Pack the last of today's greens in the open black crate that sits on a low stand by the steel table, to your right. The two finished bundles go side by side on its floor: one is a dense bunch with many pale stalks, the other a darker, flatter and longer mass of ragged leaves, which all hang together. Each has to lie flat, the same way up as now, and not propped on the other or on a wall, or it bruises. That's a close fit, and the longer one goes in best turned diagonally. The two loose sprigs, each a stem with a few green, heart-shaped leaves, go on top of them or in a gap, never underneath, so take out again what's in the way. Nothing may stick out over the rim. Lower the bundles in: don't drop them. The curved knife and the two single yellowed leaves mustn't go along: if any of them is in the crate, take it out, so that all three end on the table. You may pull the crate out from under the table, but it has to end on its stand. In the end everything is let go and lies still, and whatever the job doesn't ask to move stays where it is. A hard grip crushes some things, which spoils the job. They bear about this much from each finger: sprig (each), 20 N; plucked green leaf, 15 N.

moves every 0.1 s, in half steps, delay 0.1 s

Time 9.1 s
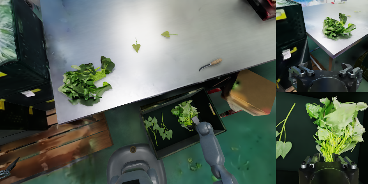C574 R621815266504599515589490544031e614693179 L349685226526560575594502466101e391659108

R427490512510518515495
R418504511506520513500
R411516512502520508500e531470542
R396532521500518507500e500502551
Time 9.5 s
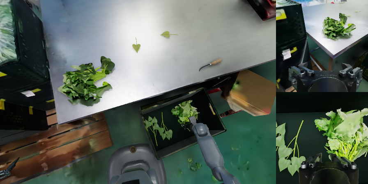C574 R607814269497598521596497529027e615691179 L349685226526560575594502466101e391659108

R390540532499518506500
R388546538498520503500
R388550538495520501500
R400556538494518499500e434548570
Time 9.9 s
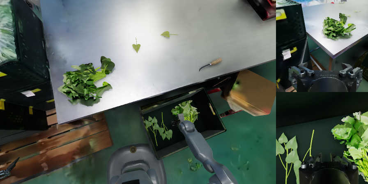C574 R585822275496598520599501515027e610696189 L349685226526560575594502466101e391659108

R413560539493516496500
R447566526495510497500
R475568518496506500500
R508556507e474504547
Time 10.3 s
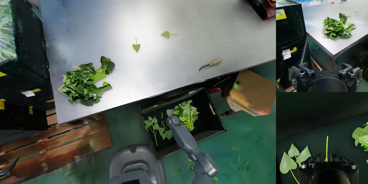C574 R569834282499598517600501505027e596705201 L349685226526560575594502466101e391659108

R507540504e485498540
R511520502
R508508498
hold
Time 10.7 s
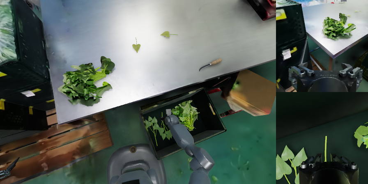C574 R570841283500599516600500504027e592706207 L349685226526560575594502466101e391659108

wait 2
R500504496500498500500
R500506493
R502508489501496498500
R502510489
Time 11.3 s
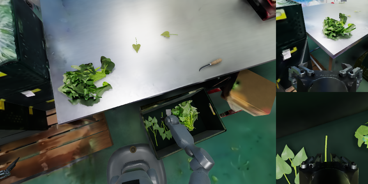C574 R570841283499599517600500505027e592706207 L349685226526560575594502466101e391659108

R501514491e505492515
R502512497e504490521
R509510501
R508510502
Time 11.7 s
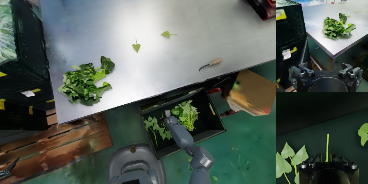C574 R569844282499599517600500506027e592705209 L349685226526560575594502466101e391659108

R502512501
R501512503
R503512502
R503512502e496496519
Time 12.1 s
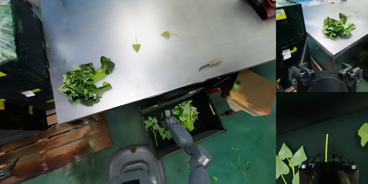C574 R569846282500599517600499506027e591705211 L349685226526560575594502466101e391659108

R502512501e497494521
R506510501
R506510501
R500508500
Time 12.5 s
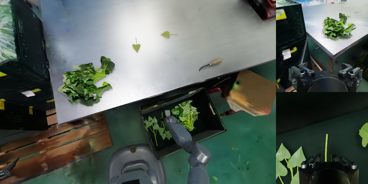C574 R570848282500599517600499506027e589705214 L349685226526560575594502466101e391659108

R500506500
R503506499
R503508499
R500500500
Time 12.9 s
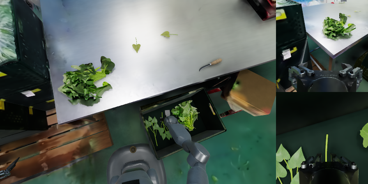C574 R569849283500599517600499506027e588705214 L349685226526560575594502466101e391659108

R500500500
hold
hold
R503500499500500500479
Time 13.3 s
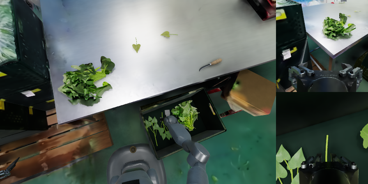C574 R569849283500599517600499506027e588705215 L349685226526560575594502466101e391659108

R503500499500500500479
R503500499500500500486
hold
hold
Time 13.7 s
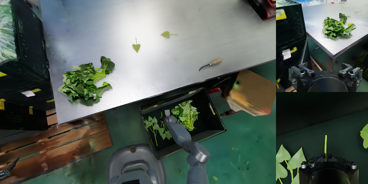C574 R569848283499599517600499506004e588705214 L349685226526560575594502466101e391659108

hold
hold
R500484500
R501470498
R497450501
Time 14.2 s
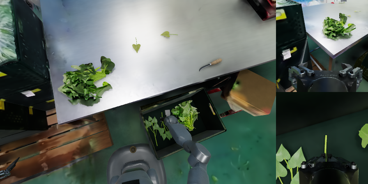C574 R571846283500599517600499506004e591704213 L349685226526560575594502466101e391659108

R490440501
R488440504
R488448504e542472497
R490470501e526480504
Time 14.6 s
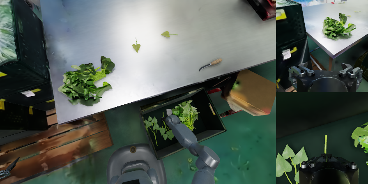C574 R570836283500599517600499506004e599701210 L349685226526560575594502466101e391659108

R495488504
R492498502
R495500501
R495500501
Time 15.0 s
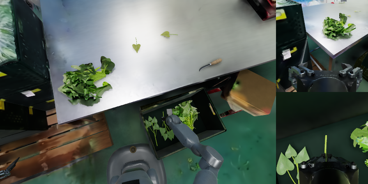C574 R570834283500599517600499506004e602698210 L349685226526560575594502466101e391659108

R495500501
hold
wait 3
R510486503502490501500
R522474506502480501500
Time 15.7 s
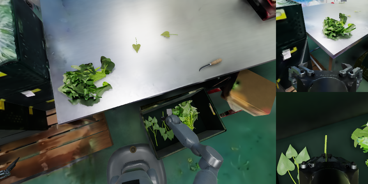C574 R569833283498598517600500509004e604696211 L349685226526560575594502466101e391659108

R542458511503468502500
R545450511503462502500
R554440511503456502500e563420527
R551432512503452502500e560414529
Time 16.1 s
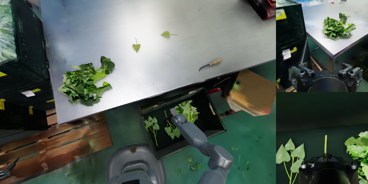C574 R576825285493598518595502531004e612688212 L349685226526560575594502466101e391659108

R561426516504450500500
R556428512502452501500
R553436513503452499500
R550440518503452499500
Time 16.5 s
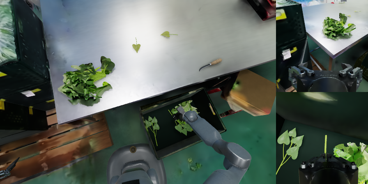C574 R588809288484597516575501566004e622672217 L349685226526560575594502466101e391659108

R540454519501452498500
R539464528505452496500
R531476530505452496500
R530482532503452495500
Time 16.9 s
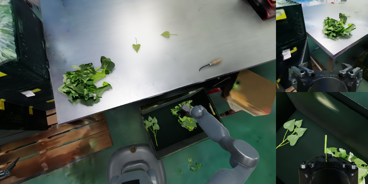C574 R595802292480597512547499588004e623666222 L349685226526560575594502466101e391659108

R521488536500454496500
R517492534499454495500
R516496531499456495500
R516496531499460495500e469518533
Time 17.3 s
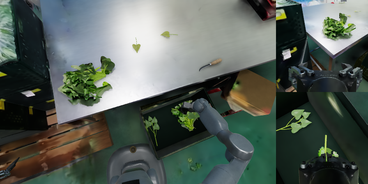C574 R596800297480598505517498598004e619666228 L349685226526560575594502466101e391659108

R515504525499468495500e467522527
R510508522499474495500
R511520513499482495500
R508530510499488497500
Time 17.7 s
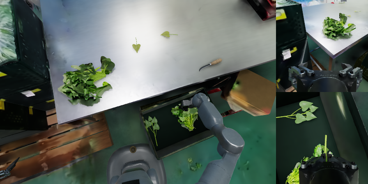C574 R598802302482598500492499600004e611671234 L349685226526560575594502466101e391659108

R511538502
R512540500
R512536496
R509530496
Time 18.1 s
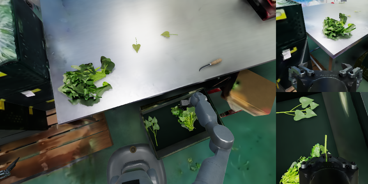C574 R598808303482598499490499599004e606675237 L349685226526560575594502466101e391659108

R511516497
R509508496
R509502496
R505502496
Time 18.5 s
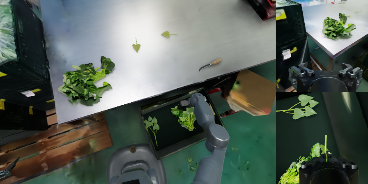C574 R598811303483598499490499599004e603677238 L349685226526560575594502466101e391659108

R504502498
R505502496
R504502498
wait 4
R500500500500500500522
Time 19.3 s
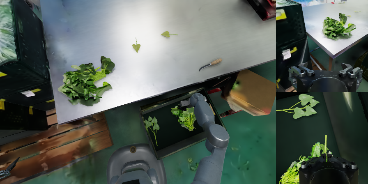C574 R599811302483599499490499599004e603677238 L349685226526560575594502466101e391659108

R500500500500500500522
R500500500500500500517
R500500500500500500505
hold
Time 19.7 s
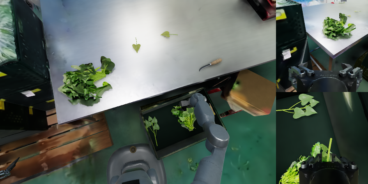C574 R599811302483599499490499599025e603677238 L349685226526560575594502466101e391659108

hold
hold
R500478500
R500456500
R492432493502490501500
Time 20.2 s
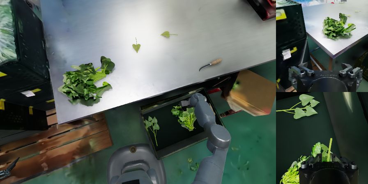C574 R600808302484599499490500600025e607674236 L349685226526560575594502466101e391659108

R476424486502478501500
R455456461504458500500
R441492443506444501500
R430520418503438502500
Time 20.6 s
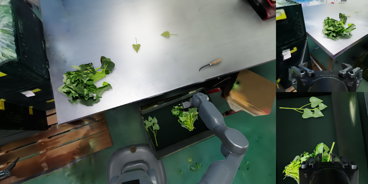C574 R596798297485599499470497595025e616666232 L349685226526560575594502466101e391659108

R431530414502438501500e514506476
R429538406501438503500e507516476
R422542404502440504500
R425544399501440503500
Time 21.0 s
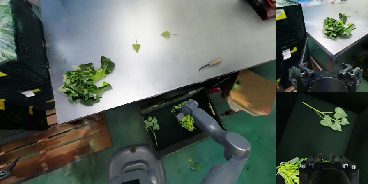C574 R582806279487599495428494569025e618667228 L349685226526560575594502466101e391659108

R423548391500438504500
R422550392501440505500
R424550389499442506500e488536486
R429552389500440507500e484542484
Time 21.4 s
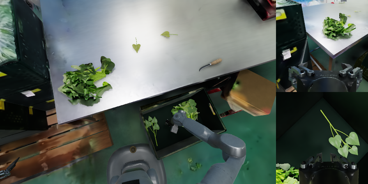C574 R571815261489599491407493536025e616671227 L349685226526560575594502466101e391659108

R428552391502442508500
R436556394505444508500
R440562398505448508500
R458568426501466505500
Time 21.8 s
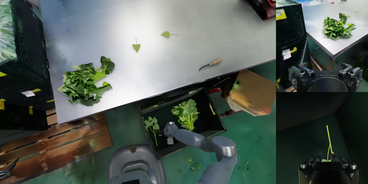C574 R558827242488599490401488495025e612679225 L349685226526560575594502466101e391659108

R476572455501482503500
R497560486503494499500e467544485
R502548489e475536483
R502526497
